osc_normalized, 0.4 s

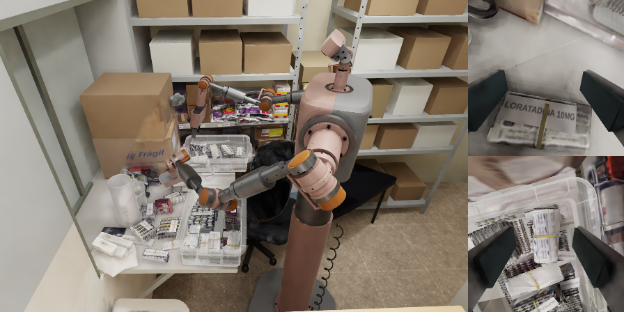R 701 -234 171, 21 4 -98, 16 -99 0, 56. L 665 29 26, 25 -52 -81, -73 -65 20, 72. Camera -23 995 981, 31 -77 -56, -93 -37 0

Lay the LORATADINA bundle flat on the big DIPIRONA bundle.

[0.000, 0.000, 0.000, 0.000, 0.000, 0.000, -0.43, -0.187, -0.123, 0.029, -0.018, -0.019, -0.232, -0.86]
